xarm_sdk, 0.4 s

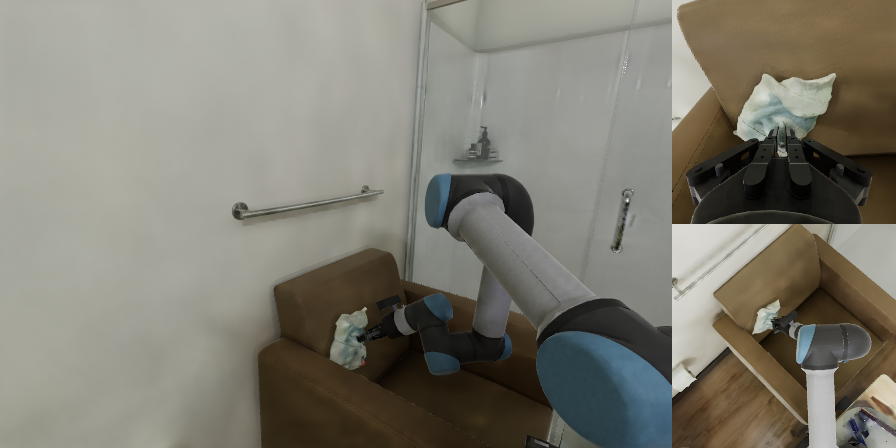R 663 -227 -139, 79 9 -61, -2 -99 -17, 10. Camera 150 542 448, 62 -75 -23, -77 -64 2
arm.set_servo_cartesian([662.9, -226.8, -138.8, -164.8, -50.8, -12.9])
arm.set_gripper_position(96)

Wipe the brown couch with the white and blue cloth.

arm.set_servo_cartesian([649.5, -227.2, -175.9, -155.9, -51.0, -22.0])
arm.set_gripper_position(0)
